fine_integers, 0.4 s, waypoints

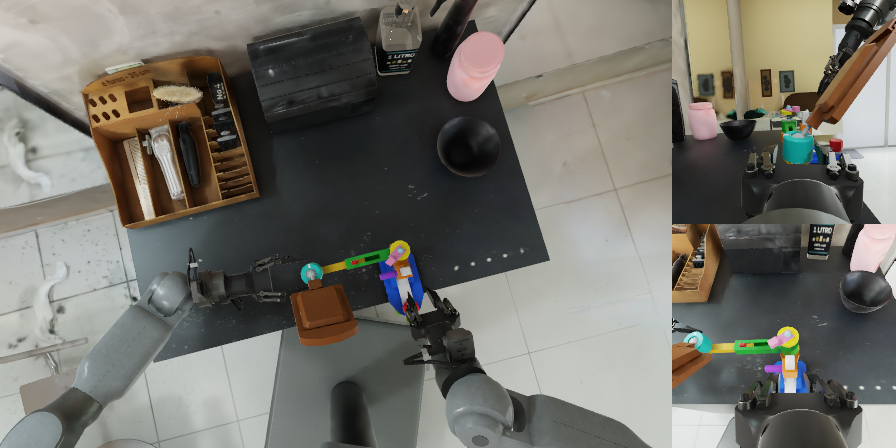R 421 -57 186, 50 22 -84, 40 -92 0, 36. L 430 174 106, 31 -95 -4, -95 -31 -4, 57. Camera 421 114 1150, 12 1 -99, 14 -99 1
42138,-5724,18567,-28429,-5862,-8503,3636,42950,17448,10604,14529,-11006,14427,5737

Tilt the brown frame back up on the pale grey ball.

42142,-5722,18564,-28418,-5861,-8512,3642,41695,18958,12059,13795,-13411,15797,5836
